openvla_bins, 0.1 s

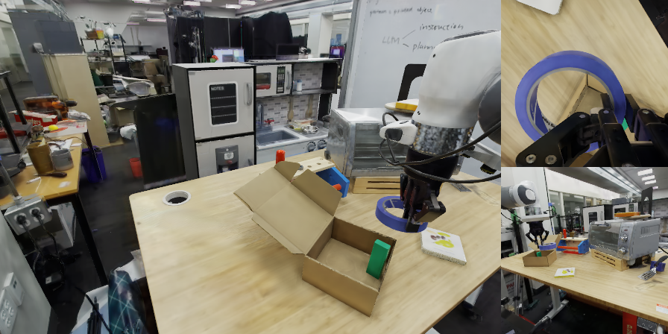R 330 116 521, 4 90 44, -15 44 -88, 15. Camera 475, 0 -90 -44

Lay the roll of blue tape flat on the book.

139 129 133 129 133 130 0
